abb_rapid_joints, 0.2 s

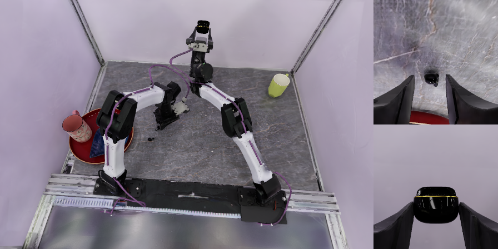R joints 33 154 133 71 28 -31, 607 -12 347, 74 -7 67, -11 -99 1, 54. L joints -28 115 80 -53 0 32, 316 159 23, 3 -3 -100, -86 -50 -1, 35. Camera -191 6 919, 50 3 -87, 7 -100 1
T_ROB_R: MoveAbsJ [33.2,153.9,132.6,71.3,27.9,-31.3], vmax, fine, tool0;
T_ROB_R: g_MoveTo 54.2;
T_ROB_L: MoveAbsJ [-28.0,115.0,80.4,-53.4,-0.4,31.8], vmax, fine, tool0;
T_ROB_L: g_MoveTo 35.3;

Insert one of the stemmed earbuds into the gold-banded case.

T_ROB_R: MoveAbsJ [33.3,153.8,132.6,71.3,27.8,-31.2], vmax, fine, tool0;
T_ROB_R: g_MoveTo 12.9;
T_ROB_L: MoveAbsJ [-27.8,115.8,78.7,-52.2,-0.7,31.3], vmax, fine, tool0;
T_ROB_L: g_MoveTo 36.0;
